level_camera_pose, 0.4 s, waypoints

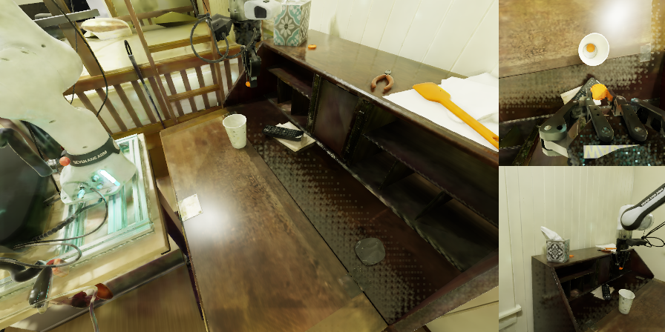R -16 279 645, 1 100 2, -26 -2 96, 30. Camera 526, -6 72 69, 100 8 0
R496570411501600502474498596030

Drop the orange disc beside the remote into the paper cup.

R478587409501600501473500596000
